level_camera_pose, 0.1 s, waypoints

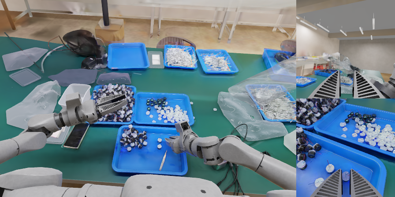R 135 821 628, -30 70 65, 91 0 42, 17. L -81 566 627, 94 -21 28, 27 -5 -96, 28. Camera 852, 3 66 75, 100 -4 0
R534705407470570565591500542017 L480642407594479528527495404028

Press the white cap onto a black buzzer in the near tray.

R534705407471570565591500541028 L480642407594480528527495404029
